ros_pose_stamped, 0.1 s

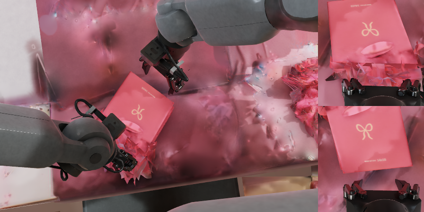R 436 -18 15, -13 15 -98, 75 66 0, 80. L 276 94 15, 13 -16 -98, -75 -66 1, 81. Camera 116 16 1076, 24 -3 -97, -11 -99 0
right_pose: {position: {x: 0.4363, y: -0.0179, z: 0.0146}, orientation: {x: -0.410, y: -0.907, z: -0.041, w: 0.089}}
right_gripper: {position: 0.0805}
left_pose: {position: {x: 0.2763, y: 0.0943, z: 0.0150}, orientation: {x: 0.907, y: -0.409, z: 0.092, w: 0.046}}
left_gripper: {position: 0.0812}

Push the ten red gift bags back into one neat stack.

right_pose: {position: {x: 0.4263, y: -0.0128, z: 0.0098}, orientation: {x: -0.410, y: -0.907, z: -0.039, w: 0.090}}
right_gripper: {position: 0.0810}
left_pose: {position: {x: 0.2879, y: 0.0943, z: 0.0138}, orientation: {x: 0.907, y: -0.410, z: 0.092, w: 0.040}}
